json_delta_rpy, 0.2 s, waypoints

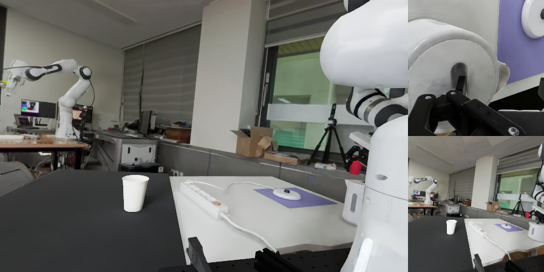R 449 -495 175, 47 4 -88, 88 9 47, 88. Camera -168 338 311, 96 -27 -4, -27 -96 10

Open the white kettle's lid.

{"arm": {"position": {"x": -10.5, "y": 8.0, "z": 4.4}, "rotation": {"roll": 1.0, "pitch": -5.4, "yaw": 0.5}}}
